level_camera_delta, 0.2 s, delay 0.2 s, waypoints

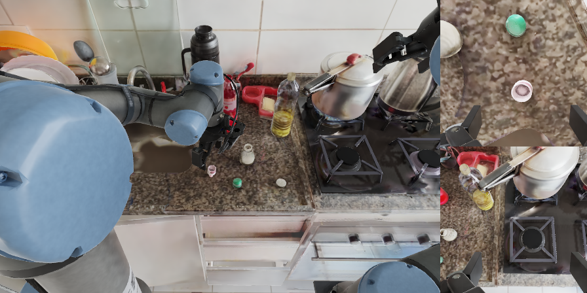R 359 333 489, -2 88 47, 100 2 0, 87. L -35 667 520, 0 100 0, -51 0 -86, 87. Camera 758, -1 76 65, 100 1 0

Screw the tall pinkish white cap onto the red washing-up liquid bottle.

L503523500500501500460
